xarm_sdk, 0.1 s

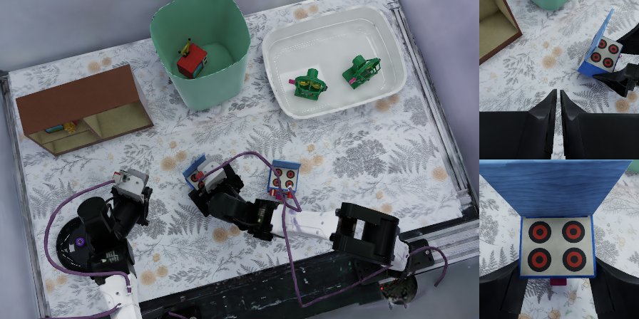R 317 100 70, 77 39 -50, 45 -90 -1, 72. L 318 237 186, 67 -56 -48, -62 -78 5, 4. Camera 57 88 1387, 22 -6 -97, -27 -96 0
right.set_servo_cartesian([316.8, 100.0, 69.8, -179.3, -60.0, 25.9])
right.set_gripper_position(665)
left.set_servo_cartesian([317.6, 237.3, 186.4, 173.9, -60.9, -32.9])
left.set_gripper_position(35)

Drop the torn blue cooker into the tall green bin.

right.set_servo_cartesian([316.2, 97.5, 84.2, -178.4, -60.7, 24.8])
right.set_gripper_position(288)
left.set_servo_cartesian([317.6, 237.3, 186.4, 174.0, -61.0, -33.0])
left.set_gripper_position(31)
